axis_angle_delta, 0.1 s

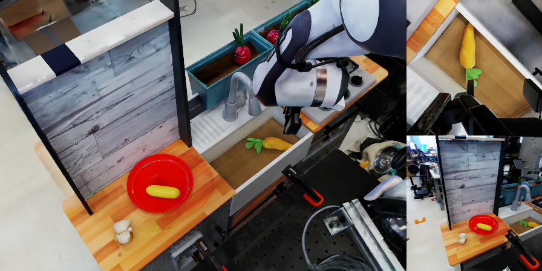R 496 -269 219, 4 -1 -100, -72 70 -3, 63. Camera 154 282 1038, 45 -34 -83, -61 -80 0

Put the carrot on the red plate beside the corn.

position: 1.3 -2.6 -2.0; rotation: 0.73 0.33 0.59 2.5; gripper: 6.2
